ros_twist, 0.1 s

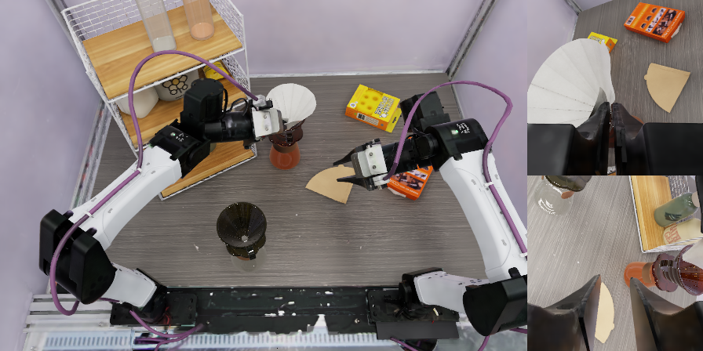R 210 -124 288, 0 89 -45, 82 25 51, 30. L 317 -10 306, 26 -93 -25, -86 -11 -49, 2. Camera -179 6 958, 50 3 -87, -1 -100 -4

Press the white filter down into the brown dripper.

right_twist: {linear: {x: 0.000, y: 0.000, z: 0.000}, angular: {x: 0.00, y: 0.00, z: 0.00}}
right_gripper: {position: 0.030}
left_twist: {linear: {x: 0.056, y: -0.004, z: -0.014}, angular: {x: -0.12, y: -0.02, z: 0.19}}
left_gripper: {position: 0.000}
